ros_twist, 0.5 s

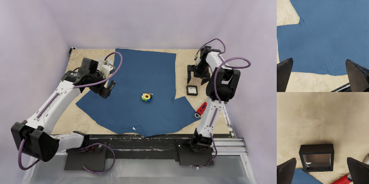R 407 -379 53, 6 -1 -100, -11 -99 0, 88. L 276 208 180, 44 -25 -86, -57 -82 -6, 89. Camera -110 11 855, 48 0 -88, 0 -100 0

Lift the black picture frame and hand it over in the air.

right_twist: {linear: {x: 0.002, y: 0.000, z: 0.001}, angular: {x: 0.01, y: -0.01, z: 0.00}}
right_gripper: {position: 0.089}
left_twist: {linear: {x: 0.000, y: 0.000, z: 0.000}, angular: {x: 0.00, y: 0.00, z: 0.00}}
left_gripper: {position: 0.089}
